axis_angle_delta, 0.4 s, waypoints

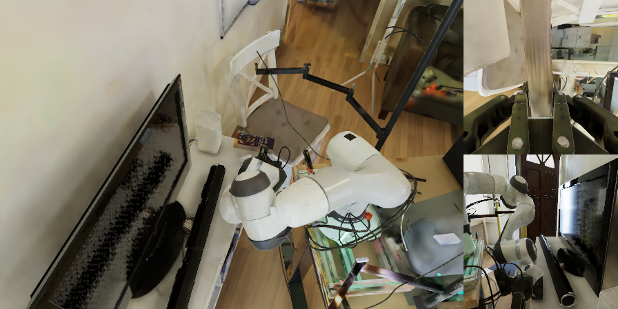R 438 179 89, 88 -42 -23, 20 -10 97, 30. Camera -472 417 1223, 62 -5 -79, -8 -100 0

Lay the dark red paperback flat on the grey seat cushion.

position: 15.8 -6.0 -0.3; rotation: 0.01 0.14 -0.99 19.2; gripper: 0.0
